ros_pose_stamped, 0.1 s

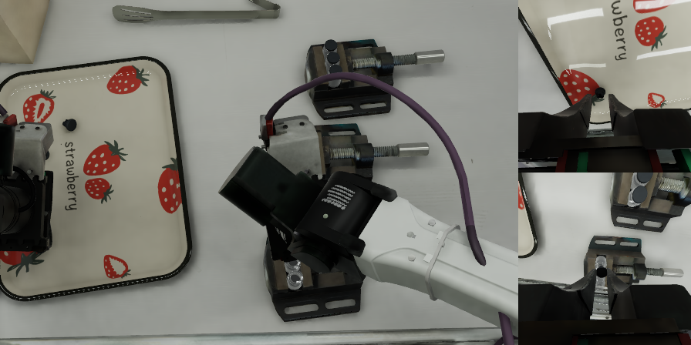R 210 -51 98, 43 7 -90, 21 -98 2, 17. L 224 295 37, 30 -1 -95, -3 -100 0, 25. Camera -5 5 857, 37 -2 -93, -1 -100 2
right_pose: {position: {x: 0.2104, y: -0.0508, z: 0.0978}, orientation: {x: -0.969, y: -0.105, z: -0.222, w: 0.014}}
right_gripper: {position: 0.0171}
left_pose: {position: {x: 0.2240, y: 0.2947, z: 0.0365}, orientation: {x: 0.988, y: -0.016, z: 0.152, w: 0.004}}
left_gripper: {position: 0.0247}

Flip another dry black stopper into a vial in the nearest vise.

right_pose: {position: {x: 0.2089, y: -0.0484, z: 0.0877}, orientation: {x: -0.972, y: -0.106, z: -0.209, w: 0.011}}
right_gripper: {position: 0.0000}
left_pose: {position: {x: 0.2226, y: 0.2951, z: 0.0308}, orientation: {x: 0.991, y: -0.016, z: 0.136, w: 0.005}}
left_gripper: {position: 0.0250}
